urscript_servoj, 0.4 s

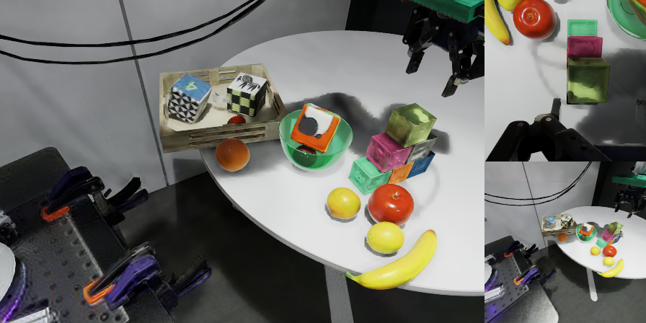R joints -13 46 -8 -71 7 116 -3, 717 -230 226, 0 1 -100, 30 95 0, 72. Camera 163 -394 519, 46 54 -70, 76 -65 -1
servoj([-0.2196, 0.7977, -0.1370, -1.2423, 0.1224, 2.0330, -0.0468])
rq_move(37)

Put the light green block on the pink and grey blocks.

servoj([-0.2179, 0.8011, -0.1400, -1.2442, 0.1188, 2.0355, -0.0457])
